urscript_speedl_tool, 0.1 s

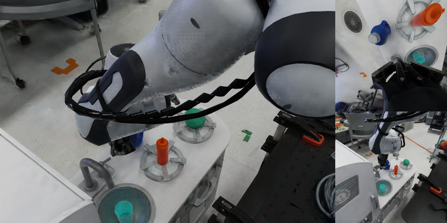R -143 720 511, -18 98 -2, 58 10 -81, 3. Camera 814, 0 74 68, 100 0 0

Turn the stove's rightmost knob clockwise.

speedl(in_tool([0.209, -0.018, -0.125, -0.26, -0.15, 0.77]), a=5)
rq_move(255)
